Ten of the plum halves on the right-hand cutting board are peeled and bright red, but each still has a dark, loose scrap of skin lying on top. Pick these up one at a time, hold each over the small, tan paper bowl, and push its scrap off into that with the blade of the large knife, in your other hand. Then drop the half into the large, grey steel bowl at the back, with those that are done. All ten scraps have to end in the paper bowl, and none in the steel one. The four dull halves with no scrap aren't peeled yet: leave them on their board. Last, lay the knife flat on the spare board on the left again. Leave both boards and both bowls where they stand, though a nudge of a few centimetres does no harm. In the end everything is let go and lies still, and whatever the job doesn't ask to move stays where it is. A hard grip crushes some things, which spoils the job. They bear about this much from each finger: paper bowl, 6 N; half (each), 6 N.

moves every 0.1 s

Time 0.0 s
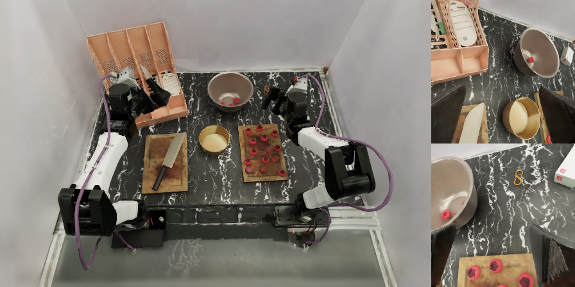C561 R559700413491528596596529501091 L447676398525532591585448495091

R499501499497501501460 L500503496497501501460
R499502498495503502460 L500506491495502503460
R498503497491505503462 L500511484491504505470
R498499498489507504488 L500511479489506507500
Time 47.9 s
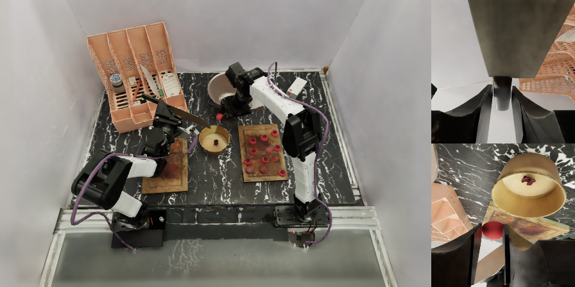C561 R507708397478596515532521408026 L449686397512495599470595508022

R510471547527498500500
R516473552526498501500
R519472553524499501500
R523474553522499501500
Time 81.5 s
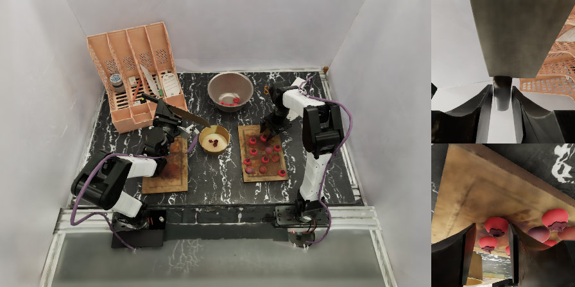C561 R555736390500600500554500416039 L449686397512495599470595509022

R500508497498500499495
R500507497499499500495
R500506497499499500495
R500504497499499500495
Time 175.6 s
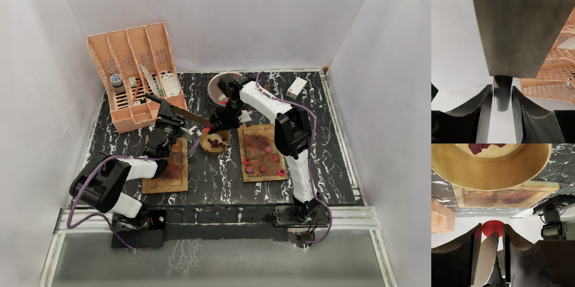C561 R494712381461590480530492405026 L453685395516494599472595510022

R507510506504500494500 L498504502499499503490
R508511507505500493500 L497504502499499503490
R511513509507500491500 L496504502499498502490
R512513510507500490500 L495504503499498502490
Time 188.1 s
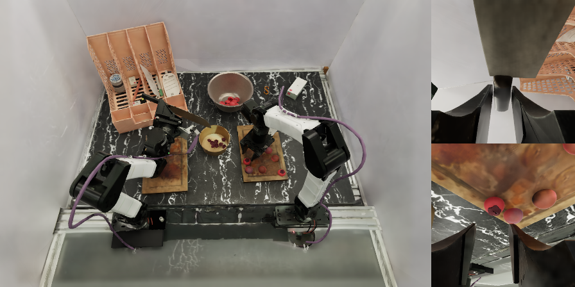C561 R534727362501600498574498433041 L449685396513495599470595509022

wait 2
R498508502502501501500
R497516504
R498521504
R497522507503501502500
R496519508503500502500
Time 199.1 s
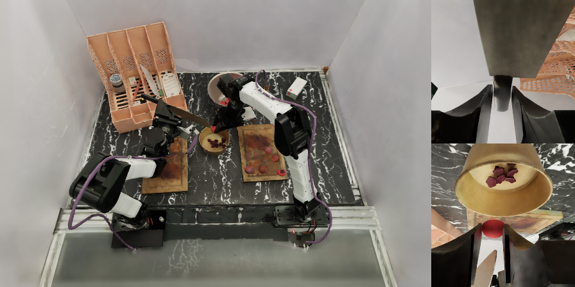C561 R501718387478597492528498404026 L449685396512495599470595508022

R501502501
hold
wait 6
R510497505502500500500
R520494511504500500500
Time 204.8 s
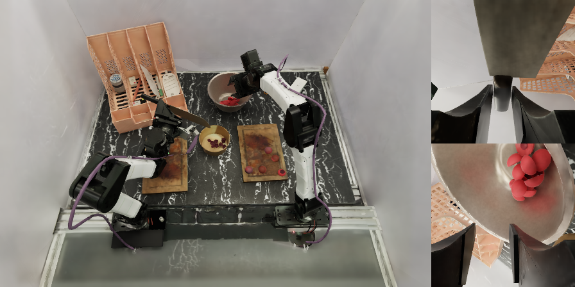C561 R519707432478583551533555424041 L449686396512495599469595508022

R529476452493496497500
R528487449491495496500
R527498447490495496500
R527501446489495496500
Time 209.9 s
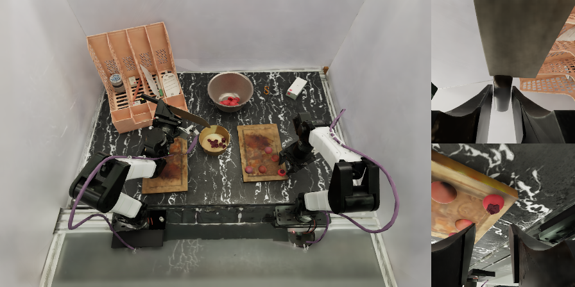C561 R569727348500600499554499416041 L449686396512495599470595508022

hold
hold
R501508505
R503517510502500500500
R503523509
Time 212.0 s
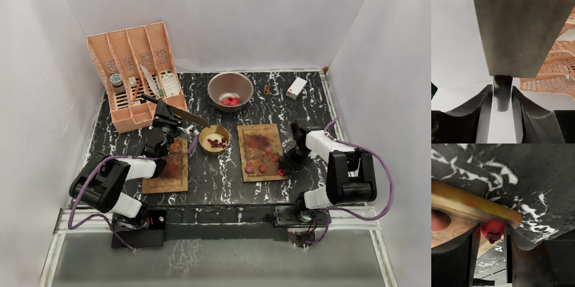C561 R569737348500600499554499416028 L449686396512495599470595508022

R500500501500500500495
R500500501500500500495
R500500501500500499495
R500500500500500499508
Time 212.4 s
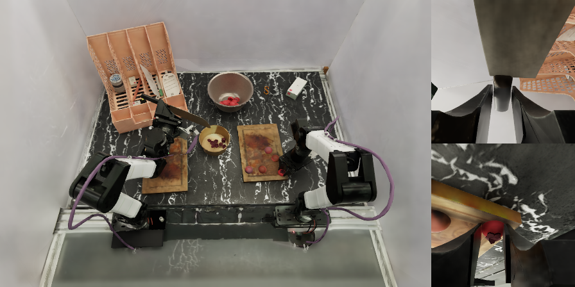C561 R569737348500600499554499416027 L449686396512495599470595508022

hold
R500492501500501500500
R499484502
R494470506500503500500
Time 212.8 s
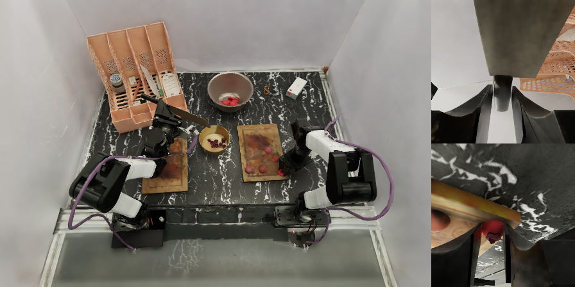C561 R570736349500600498554499416027 L449686396512495599470595508022

R488457510500505500500
R479453516500507501500
R471455516499508502500
R466465515497509503500
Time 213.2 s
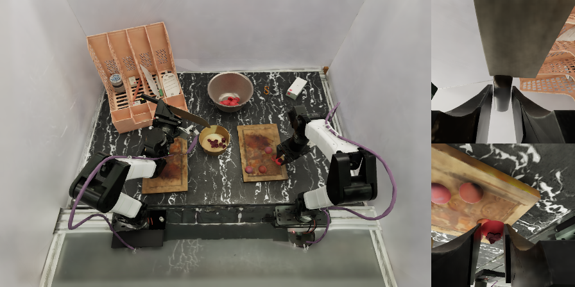C561 R564724356500600502551502414027 L449686396512495599470595508022

R463474516495510504500
R468482512494509504500
R465485514495509504500
R463486517496509505500
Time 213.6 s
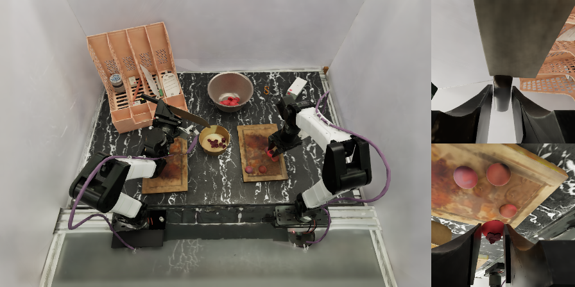C561 R556721363500600499545500411026 L449686396512495599470595508022

R463487517497508505500
R461488519497507506500
R460490520497507506500
R462490517497507506500
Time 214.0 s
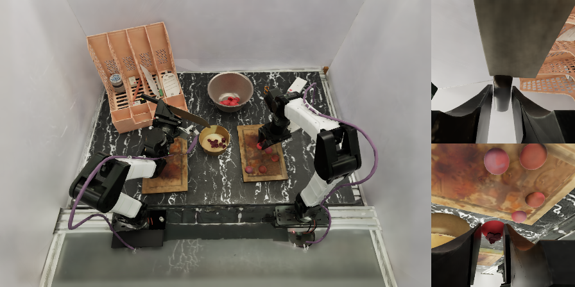C561 R546720371498600499541500409026 L449686396512495599470595508022

R460491518497507506500
R459491518496507506500
R464491515497506506500
R461492514496506506500
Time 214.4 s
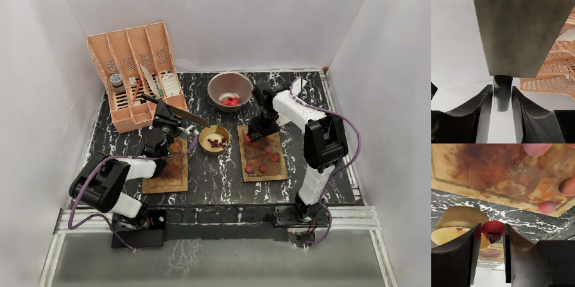C561 R536720378495600498537500407026 L449686396512495599470595508022

R460491512496506506500
R464490511497505506500
R461491510497504507500
R460491508495505507500
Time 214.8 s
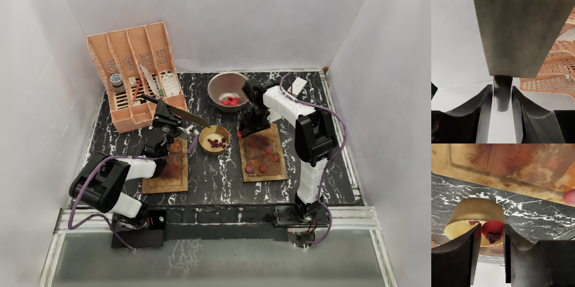C561 R527720384492600498534501406027 L449686396512495599470595508022

R465490506496504506500
R460491505496504507500
R460491501495504507500
R462490501495504507500
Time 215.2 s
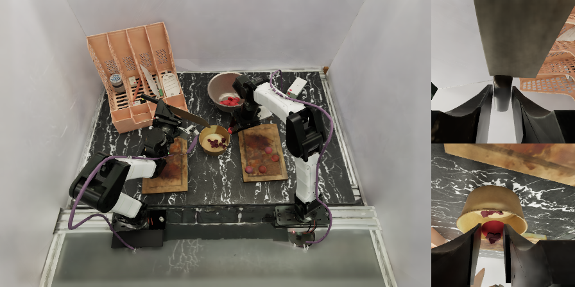C561 R517720388488599498532501405027 L449686396512495599470595508022

R462491498495503507500
R467491492494503507500
R469490491494503507500
R471489491495503507500
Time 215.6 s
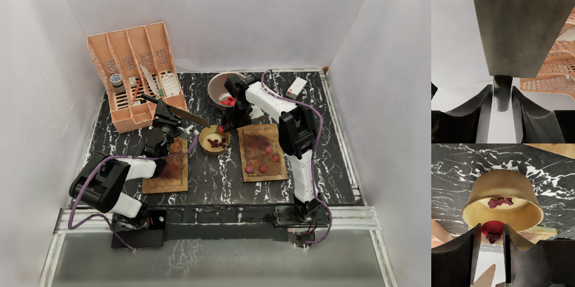C561 R509721389484599496530501405027 L449686396512495599470595508022

R474489491495502507500
R478490491496502506500
R479490492496502506500
R480490492496501505500
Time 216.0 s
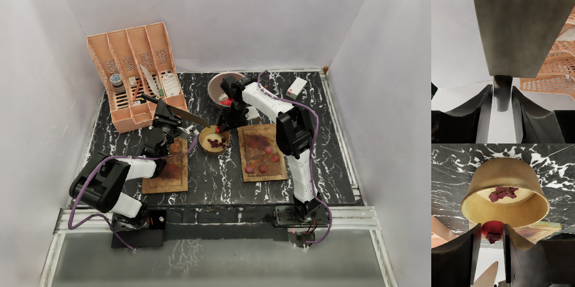C561 R505720389482598495529500404027 L449686396512495599470595508022

R479490493497501506500
R482490493497501505500
R488491492497500504500
R492491493497500503500
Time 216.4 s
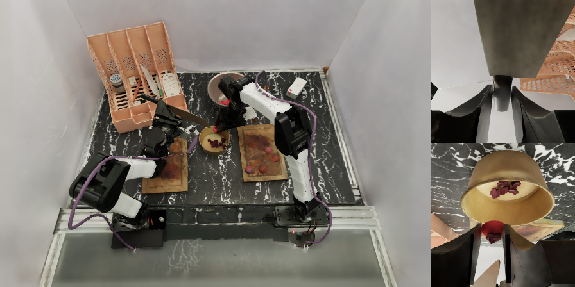C561 R503720389481598495528500404027 L449686396512495599470595508022

R492490493497500503500
R492490493497500503500
R492490493497500503500
R493491493497500503500
R493491493497500503500
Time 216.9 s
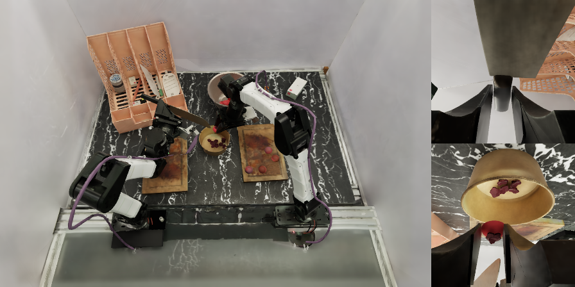C561 R503720388481598494528500404027 L449686396512495599470595508022

R493492493498500503500
R494494494
R496497496
R499497498
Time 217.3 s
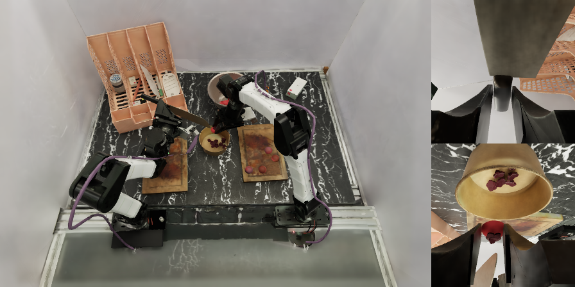C561 R501719387479597492528498404027 L449686396512495599470595508022

R500497500
R501498501
R501498501
R501498501
R501498501
R501498501
R501498501
R501498501
R501498501
R501498501
R501498501
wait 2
R496496497499499503500 L503501500
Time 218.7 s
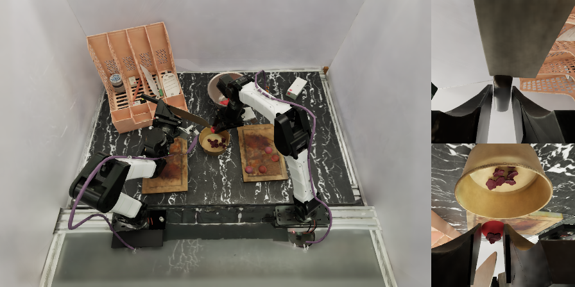C561 R501718387478597492528499404027 L449686396512495599470595508022

R492495494496499505500 L505503500499501500490
R490495493495499507500 L506503500
R489495492494499507500 L506503500500501500490
R489494492494499508500 L507503500500502500490
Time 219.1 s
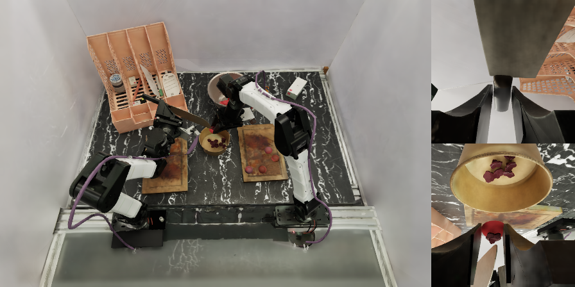C561 R499717385474596489529497404027 L450686396513496599469595508022

R489494491494499508500 L506502500
R489494491494499508500 L506500499
R488493491494499508500 L506499499
R488492490493499509500 L506501499499501501490
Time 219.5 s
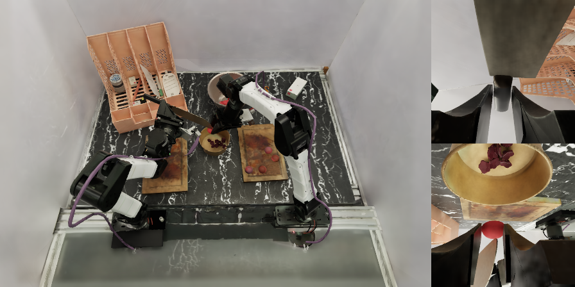C561 R497716384469594486529495405027 L451686396515495599470595509022

R488492491493499509500 L506502499499501501490
R487491490493499509500 L506502499
R487490490493499510500 L506503499499502502490
R489492492494499508500 L505503500
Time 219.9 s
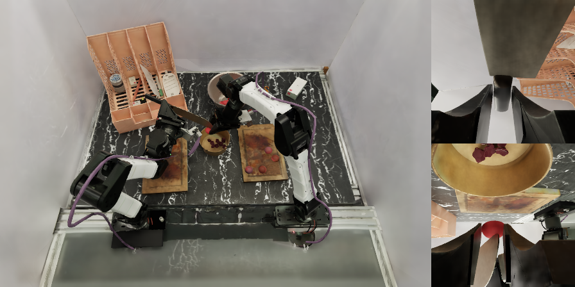C561 R495714382464591482530493405027 L453685395516494599472595510022

R492494493495499506500 L503503500
R501502500500500499500 L499503501499499502490
R507507506503500494500 L496503502499498502490
R509509507504500493500 L496503502499498502490
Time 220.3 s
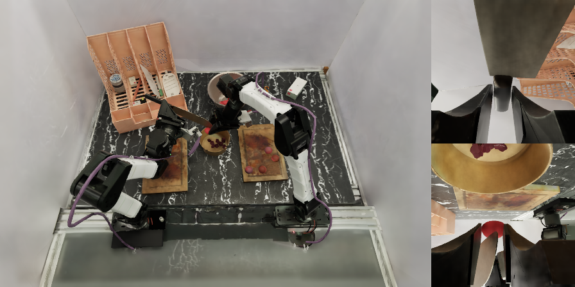C561 R495714382464591482530493405027 L453685395516494599472595510022

R512510509506501491500 L494503502499498502490
R512511509506501491500 L494503502499498502490
R512510509506501491500 L493503502499497502490
R512509509505501492500 L492502502499497502490
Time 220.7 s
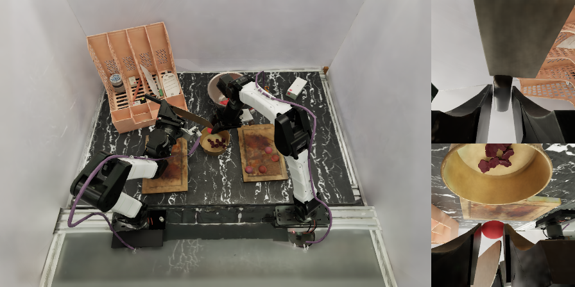C561 R497716384470594487529496404027 L452685395516494599472595510022

R511508508505501492500 L491502502499497502490
R510508508505500492500 L490502502499497502490
R510508507505500492500 L490501502499497502490
R509507507504500493500 L491501501499497502490
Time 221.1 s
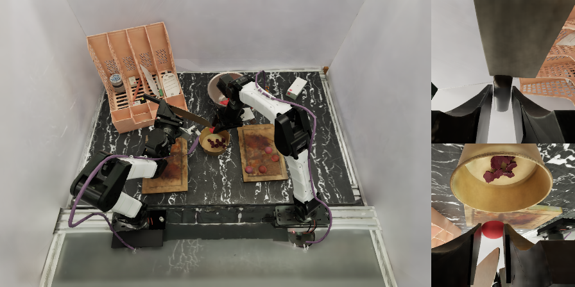C561 R500717386475596490529498404027 L451685396514494599471595510022

R507505505503500496500 L493501501499497502490
R504503503 L494501500
R502503502 L495501500
R502503501 L495501500
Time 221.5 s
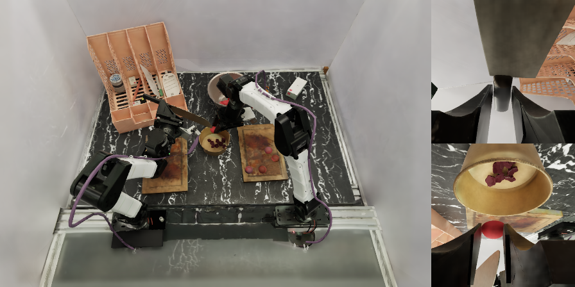C561 R500718386477597492528498404027 L451685396514494599471595510022

R502502501 L495501500
R502502501 L496501500
R501502501 L496500500
L497499500
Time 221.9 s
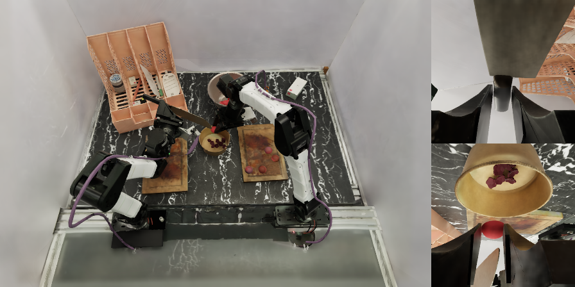C561 R501718387478597492528499404027 L450686396513495599470595508022

L497499500
L498499500
hold
hold
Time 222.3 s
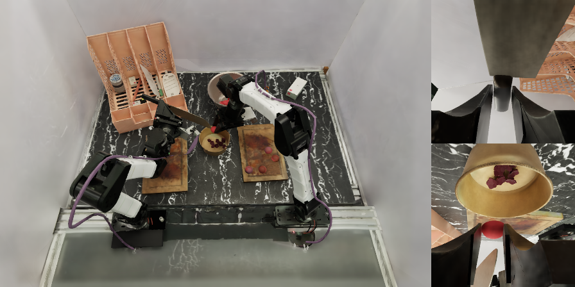C561 R501718387478597492528499404027 L449686396512495599469595508022

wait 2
R510497505501500500500
R520492511504500500500
R523483520511499500500
R523473530518499500500
R514467535524498501500
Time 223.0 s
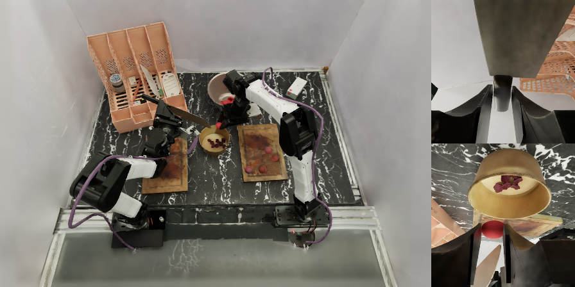C561 R506714391478598501529507404027 L449686396512495599469595508022

R506467535526497500500
R502471536526497500500 L500499498499499498490
R502474540526497499500 L500499496497497497490
R505477545525497499500 L499499494495495495490
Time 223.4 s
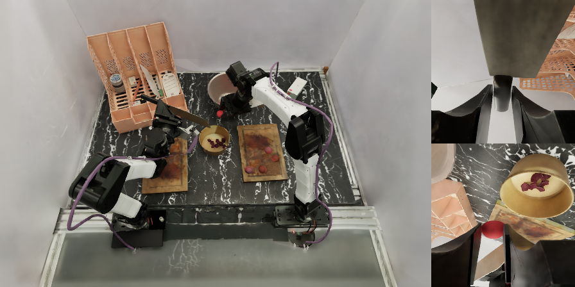C561 R507705399477595522532529410027 L448685395510496599470595507022

R509478550525498499500 L499500492493493493490
R511480547522499500500 L502502494493494494490
R515482551519499500500 L502504496492494494490
R518484552517499501500 L502503497492493494490
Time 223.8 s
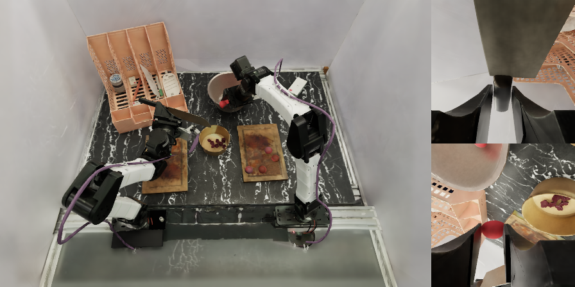C561 R510702410477590537533543416027 L447685393504501600473596500022

R518486552516499501500 L502502497493493493490
R517496556514499501500 L502500496493494493490
R515509556511498500500 L501500495493493493490
R512517553509498499500 L501500495493493493490
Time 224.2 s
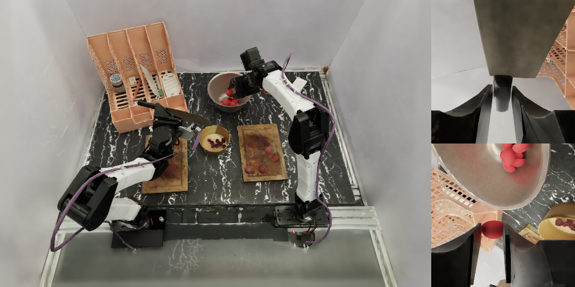C561 R517700423477586546533552421027 L447685391497507600478597493022

R508527548507497500500 L502500495493493493490
R503530543507497501500 L502501495493494494490
R499531541507496502500 L501502495493494494490
R497521532506498502515 L501502494493493493490
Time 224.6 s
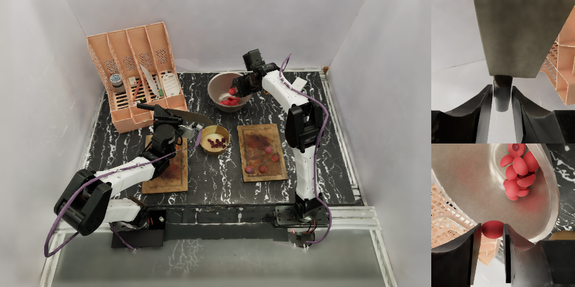C561 R520710432479585548535553422028 L447685389492512599483598486022

R497510524505499502515 L502501493492492493490
R496499518505499503512 L502501492492491492490
R496495516505499503500 L501501491491490492490
R497486509505499503500 L499502490491490493490
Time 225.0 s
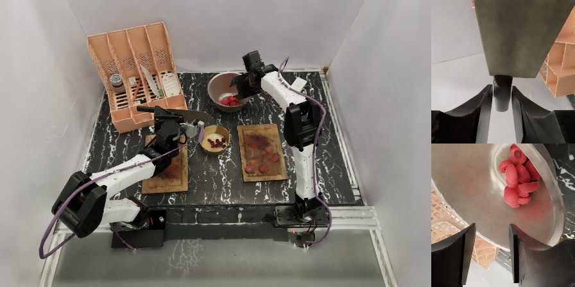C561 R520712434478584549535554423041 L447685387486519597491597480022

R499477504504499502500 L498504490490490493490
R502468492503499502500 L498504489491490494490
R504459481503499502500 L498504489491491494490
R505459478503499502500 L499504491493492495490
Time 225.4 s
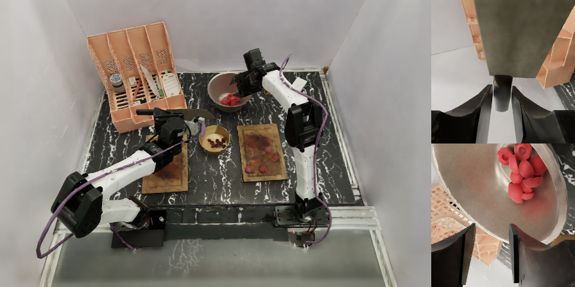C561 R520706432478583551534556424041 L447685385480527594499596472022

R506461469 L499504491493492496490
R506471463 L498504490492491496490
R506484457 L499503489492491495490
R506488457 L499504489491490495490
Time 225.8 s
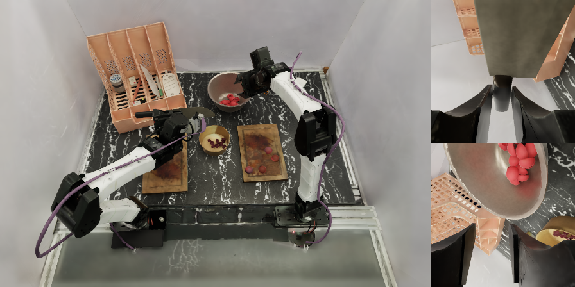C561 R524697423477582553534558426041 L447684383477533592507594468022

R503489457 L498508488490490496490
R502490457 L498510488489490497490
R500493470 L497510487489489497490
R499496484 L497509486489489497490
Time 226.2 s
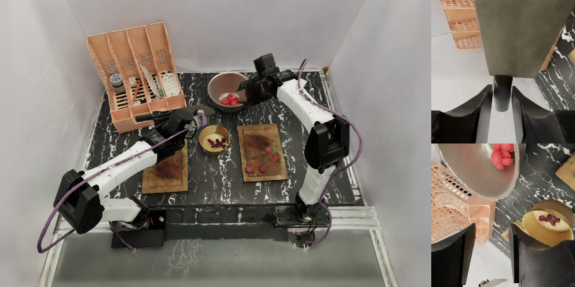C561 R525693411476582552535557426041 L447685381472541587516591462022

R498499496 L497508485489489497490
R498504498 L496508484489489497490
R497504498 L495508483488488497490
R497504498 L496509483487488496490
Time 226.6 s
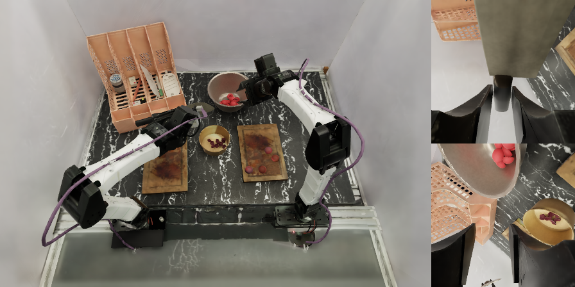C561 R525693411476582552535558426041 L446685379468550581525587457022

R497504498 L496510482486488496490
R498502499 L496511480486488495490
L495513478484487494490
R500499502 L495513476483486494490
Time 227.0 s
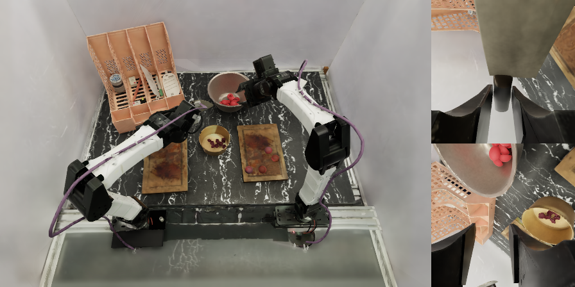C561 R525694410476582551534557425041 L447686376465559572537580453022

R500499502 L495514475481485493490
L493516472480483492490
L490517470478482491490
L489518468477481491490
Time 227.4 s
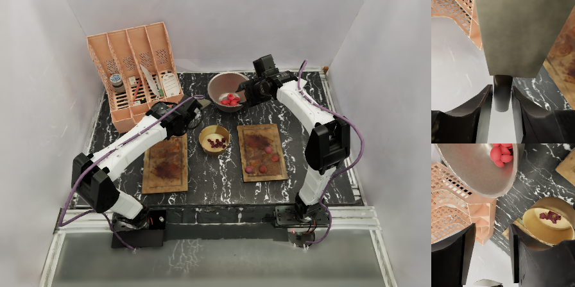C561 R525693410476582552534557425041 L447688372464572559553568449022

L490518466476481491490
L492519465476481491490
L493521464476481491490
L493521464475481490490
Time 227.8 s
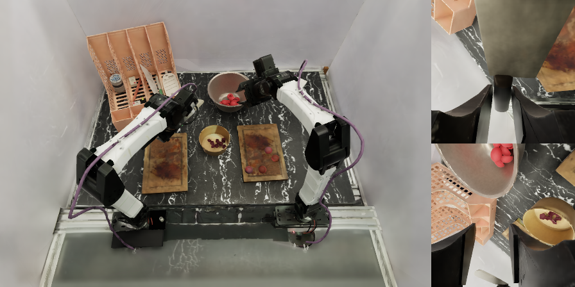C561 R525693410476582552534557425041 L446693366466585540569552450022

L494522464475481490490
L494521465475481490490
L496522464475481489490
L497522463475482489490
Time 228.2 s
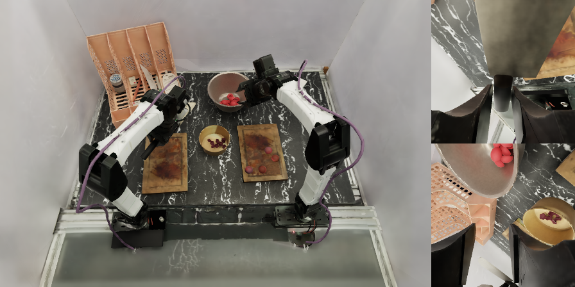C561 R525693410476582552534557425041 L445699361473594521583534457022

L497524462474482489490
L497527460473482489490
L497532457471482489490
L498535456470483489490
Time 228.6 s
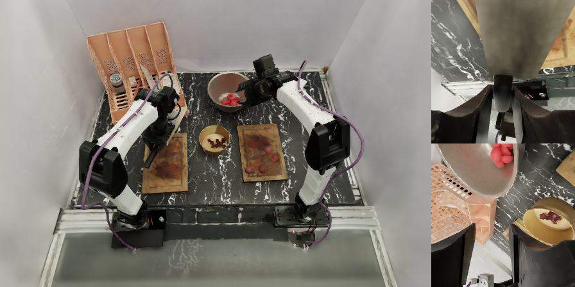C561 R525693410476582552534557425041 L444706356484599503593516468022

L500540462474486490490
L502545468477489492490
L503538475482492494490
L504538479486494496490
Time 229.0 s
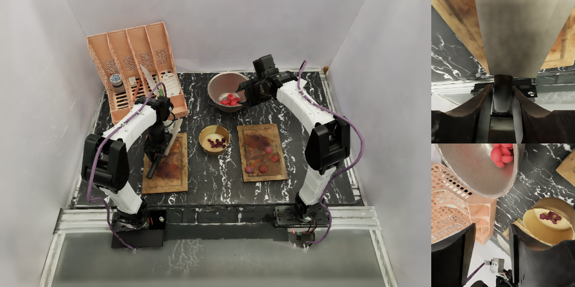C561 R525693410476582552534557425041 L443718352491599488597506476022

L503534483489496497490
L502534482489497498490
L501525482488498499490
L500522482489498500490
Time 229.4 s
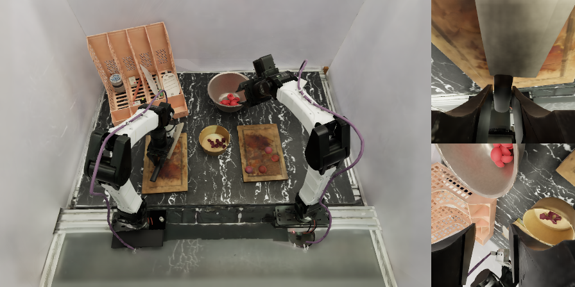C561 R525693410476582552534557425041 L444727352494599488597503478022

L500518481489498500490
L499517479489498500490
L498516478488498501490
L498514477488498501490
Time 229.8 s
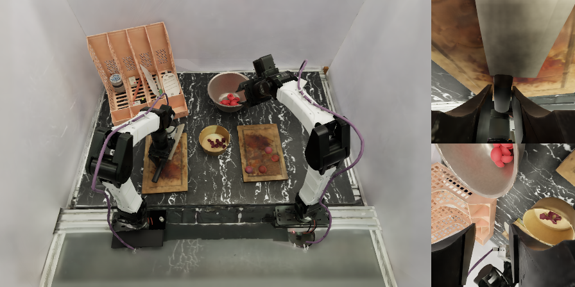C561 R525693410476582552534557425041 L444731353494599489597503478022

L498513477488498501490
L498510476488498501490
L497510476487499501490
L497510476487499501490
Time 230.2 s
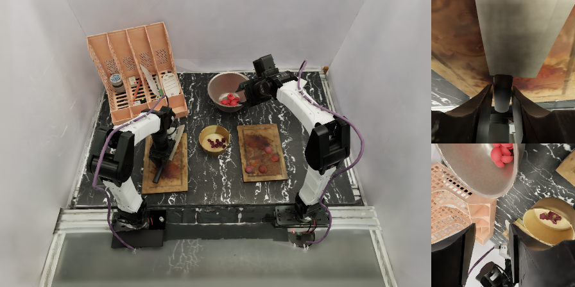C561 R525693410476582552534557425041 L444734353495599490598503478022

L497509475487499501490
L497507474487499501490
L497504475487499501490
L497503475487499501490
